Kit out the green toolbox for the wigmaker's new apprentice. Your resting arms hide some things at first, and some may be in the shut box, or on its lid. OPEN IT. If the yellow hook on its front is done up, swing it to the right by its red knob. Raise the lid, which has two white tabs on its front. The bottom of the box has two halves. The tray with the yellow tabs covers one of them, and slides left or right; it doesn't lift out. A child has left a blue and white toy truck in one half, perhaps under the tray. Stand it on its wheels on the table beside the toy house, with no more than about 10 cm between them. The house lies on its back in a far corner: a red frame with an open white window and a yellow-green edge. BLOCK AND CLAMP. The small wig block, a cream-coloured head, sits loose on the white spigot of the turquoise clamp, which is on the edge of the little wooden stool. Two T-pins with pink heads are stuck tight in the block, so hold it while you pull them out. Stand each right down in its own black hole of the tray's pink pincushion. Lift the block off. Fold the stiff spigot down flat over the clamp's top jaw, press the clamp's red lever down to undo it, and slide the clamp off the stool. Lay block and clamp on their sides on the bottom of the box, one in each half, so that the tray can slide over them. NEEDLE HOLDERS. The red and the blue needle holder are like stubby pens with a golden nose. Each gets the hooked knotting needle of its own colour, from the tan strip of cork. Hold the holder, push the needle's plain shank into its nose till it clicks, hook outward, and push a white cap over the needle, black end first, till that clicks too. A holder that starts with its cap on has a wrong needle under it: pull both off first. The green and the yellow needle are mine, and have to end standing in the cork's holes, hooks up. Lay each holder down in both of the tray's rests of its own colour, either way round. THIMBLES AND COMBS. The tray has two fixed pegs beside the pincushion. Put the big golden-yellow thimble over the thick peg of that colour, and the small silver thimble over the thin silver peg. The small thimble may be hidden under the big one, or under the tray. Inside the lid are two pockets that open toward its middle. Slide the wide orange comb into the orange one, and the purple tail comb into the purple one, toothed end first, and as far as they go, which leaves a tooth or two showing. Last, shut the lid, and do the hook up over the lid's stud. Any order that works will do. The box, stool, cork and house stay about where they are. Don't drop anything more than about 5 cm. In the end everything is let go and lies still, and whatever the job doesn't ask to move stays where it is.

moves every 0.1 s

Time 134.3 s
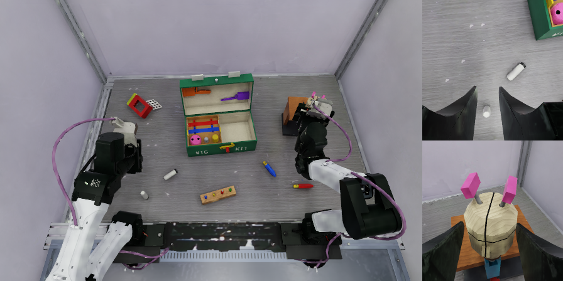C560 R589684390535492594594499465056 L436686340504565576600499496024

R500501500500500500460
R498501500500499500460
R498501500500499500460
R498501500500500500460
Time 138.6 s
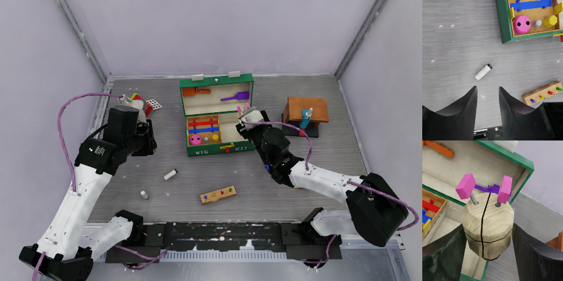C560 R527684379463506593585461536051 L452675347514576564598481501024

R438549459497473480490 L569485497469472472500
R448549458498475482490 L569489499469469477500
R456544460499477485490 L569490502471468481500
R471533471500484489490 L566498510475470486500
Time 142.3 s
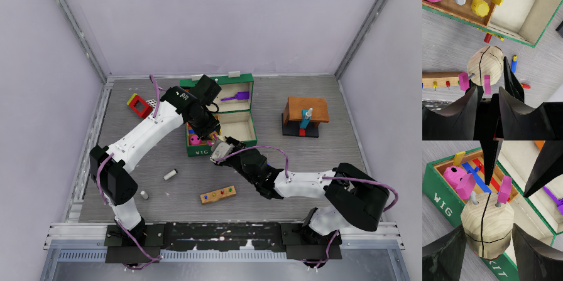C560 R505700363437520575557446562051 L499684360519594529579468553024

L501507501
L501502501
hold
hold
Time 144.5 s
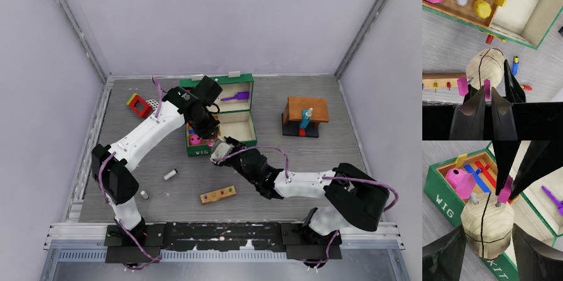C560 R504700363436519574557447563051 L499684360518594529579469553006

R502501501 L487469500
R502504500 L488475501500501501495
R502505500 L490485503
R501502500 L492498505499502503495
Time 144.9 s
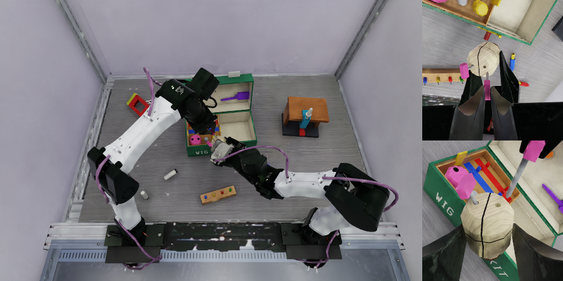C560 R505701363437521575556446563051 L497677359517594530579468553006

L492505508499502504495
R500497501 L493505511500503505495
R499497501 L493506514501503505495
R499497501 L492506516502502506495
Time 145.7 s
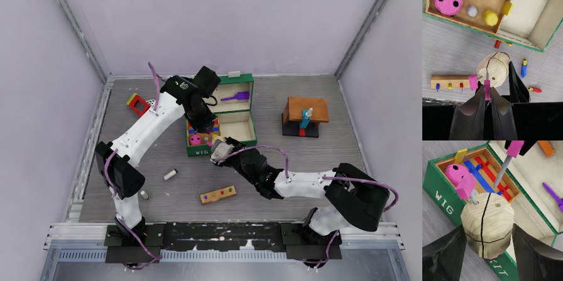C560 R505701363437521575556446563051 L494681363510595528584477549006

R499497500 L486513520503503509495
L482520524503504512495
L480527528502505514495
L477538533502506516495
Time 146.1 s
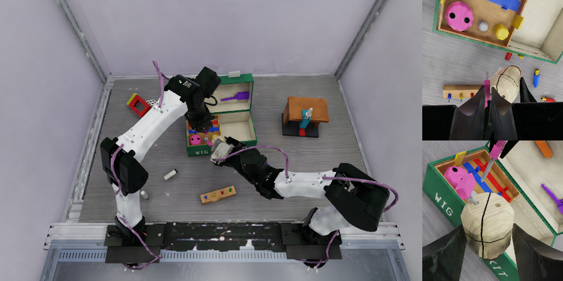C560 R505700363437520575557446562051 L491686366502596528588485546006

L475547535502507518495
L477543531502507515495
L480538525502506513495
L485526520502504509495
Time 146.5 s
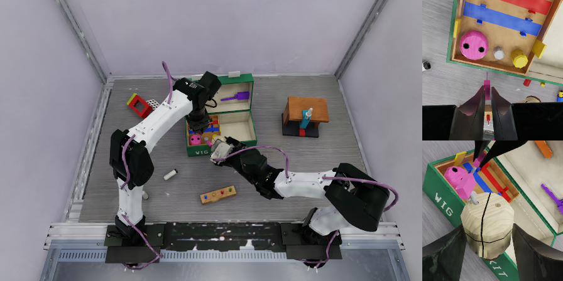C560 R505700363437520575557446562051 L486698372491596527592497540006

L489517517503503507495
L491512514502501505495
L491510511502501504495
L492509509501500503495
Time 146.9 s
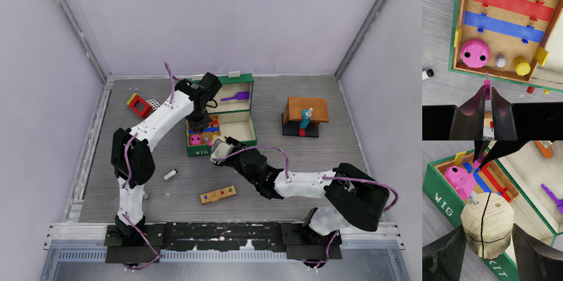C560 R505700363437520575557446562051 L486699374489595528593499538006

L492508509
L492508508
L492508508
L492508506
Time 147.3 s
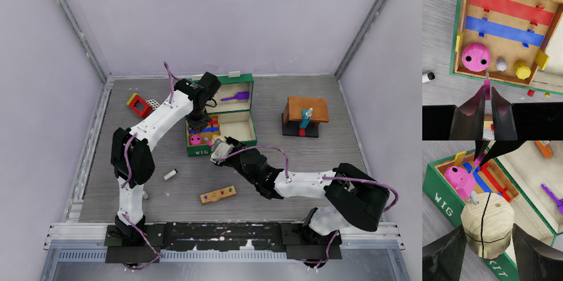C560 R505700363437520575557446562051 L484700375488595529592499538006

L495507504
L498504502
hold
hold
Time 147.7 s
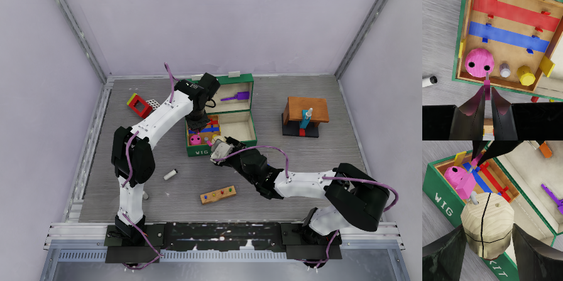C560 R505700363437520575557446562051 L483702376487595529592501538006

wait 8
L500503499
L500507499500500499495
L500509499
L500509499
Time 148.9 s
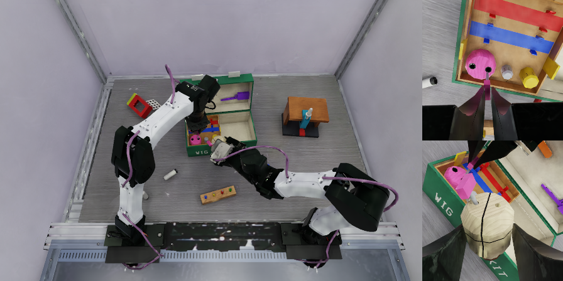C560 R505700363437520575557446562051 L483704376486595528592502538006

L501504501
L501500501
L501498501
L500497500
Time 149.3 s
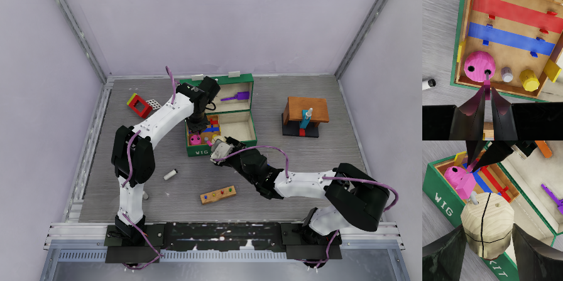C560 R505700363437520575557446562051 L483705376486595529592502538006

L500497500
L500497500
L500497500
L500496500
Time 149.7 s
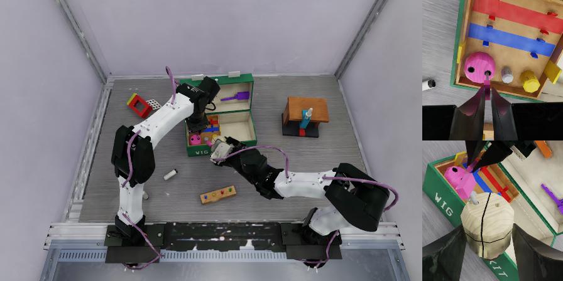C560 R505700363437520575557446562051 L483706376486595529592502538006

L501496499
L501495499
L501496499
L501496499
L501497499
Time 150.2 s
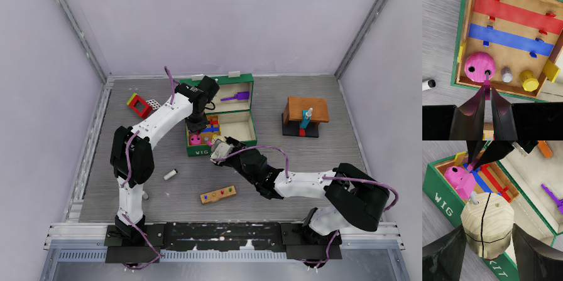C560 R505700363437520575557446562051 L483705376487595530592501538006

hold
hold
hold
hold
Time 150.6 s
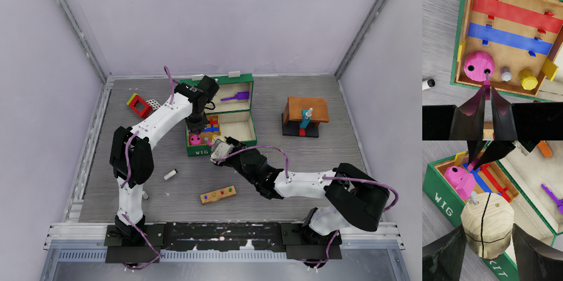C560 R505700363437520575557446562051 L483704376488595529592500538006

L501503499
L501504499499500499495
L501504499
L501503500
hold
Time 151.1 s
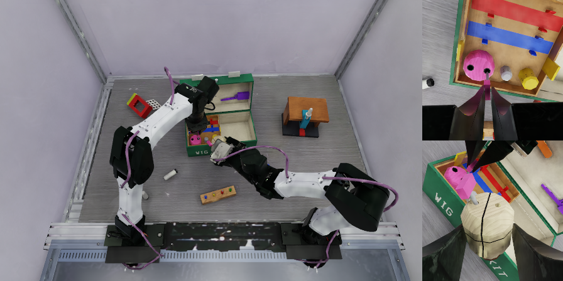C560 R505700363437520575557446562051 L483705376488595529592500538006

hold
hold
hold
L500505500
L500509500
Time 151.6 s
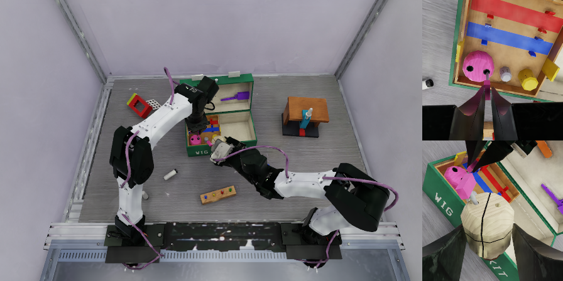C560 R505700363437520575557446562051 L483706376489595529592500538006

L500512500
L501512500
L501508500
L501504500
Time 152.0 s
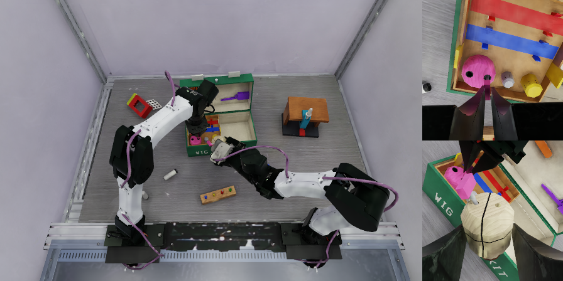C560 R505700363437520575557446562051 L483709376489595529592500539006

hold
hold
hold
L500500500500500501514
L500500500500500501508
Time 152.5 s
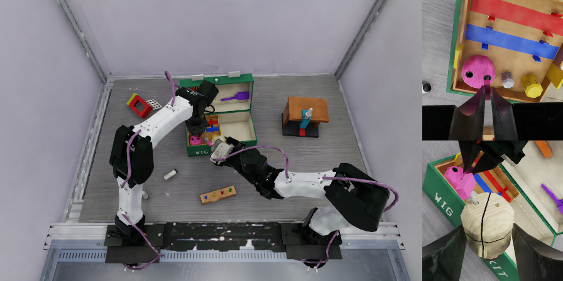C560 R505700363437520575557446562051 L483709376489595529592500538011

L500500500500500500506
hold
hold
hold
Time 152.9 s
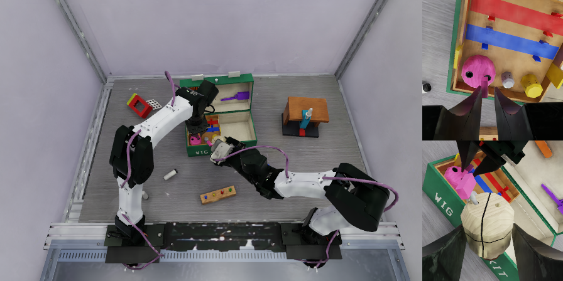C560 R505700363437520575557446562051 L483709376489595529592500538013

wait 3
L500489500
L500477499
L498467493501499497500
L497459487503498494500
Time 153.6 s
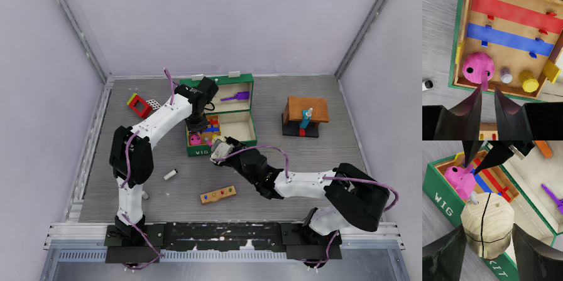C560 R505700363437520575557446562051 L483705376489595529592499538013

L493455473504496489500
L490450464505493484500
L489449456506491478500
L492450455507489474500
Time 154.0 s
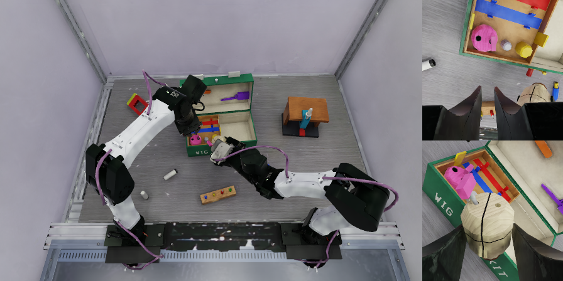C560 R505700363437520575557446562051 L479689365502593536589482541013

L499457461507489470500
L506461468507489468500
L516474481506491466507
L522485491506492466507
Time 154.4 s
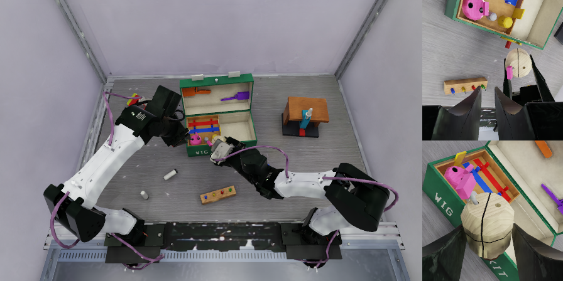C560 R505700363437520575557446562051 L477678352524586545576454546017

L527496500505494468505
L529500507505495470500
L528500511506497473500
L525499513507498476500
